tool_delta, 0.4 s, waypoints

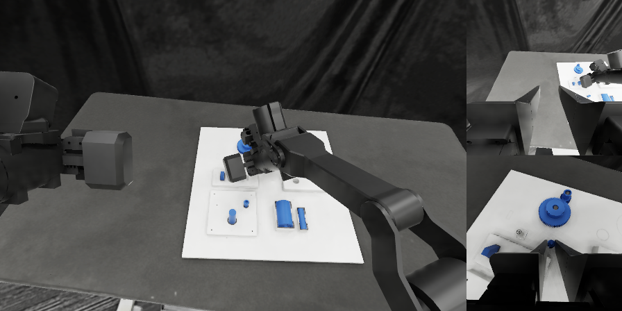R 68 522 394, -19 82 53, 94 0 34, 10. L -198 263 223, 6 63 77, 100 -1 -7, 30. Camera 547, 2 78 62, 100 -2 0

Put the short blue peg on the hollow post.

R505500493500500499494 L500500500500500500499
